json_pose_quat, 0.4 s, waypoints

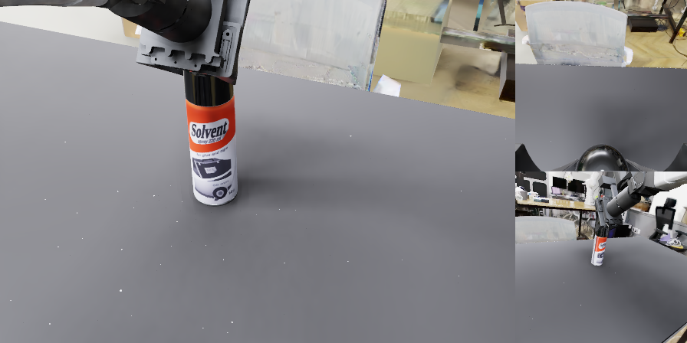R 584 68 164, 80 9 -59, 12 -99 0, 48. Camera 75 -237 495, 71 34 -61, 44 -90 0
{"arm": {"position": [0.584, 0.068, 0.164], "rotation": [0.025, -0.890, -0.054, -0.453], "gripper": 0.048}}

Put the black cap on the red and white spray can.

{"arm": {"position": [0.575, 0.069, 0.134], "rotation": [0.026, -0.903, -0.054, -0.426], "gripper": 0.007}}
